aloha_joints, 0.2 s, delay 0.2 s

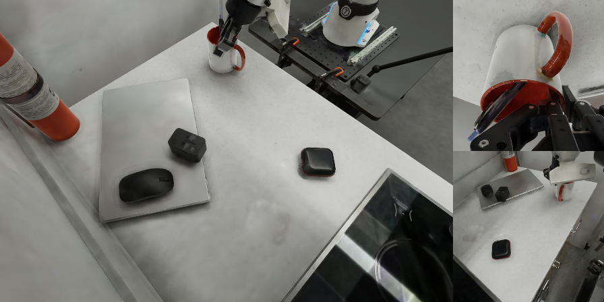R joints -17 0 8 -145 -47 157 83, 513 -101 84, 27 -33 -90, 78 63 1, 7. Camera 861 312 530, -32 -35 -88, -74 67 0
[-0.305, -0.008, 0.135, -2.528, -0.826, 2.747, 1.456, 0.08]

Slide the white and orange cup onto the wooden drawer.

[-0.310, 0.025, 0.131, -2.498, -0.853, 2.750, 1.462, 0.04]
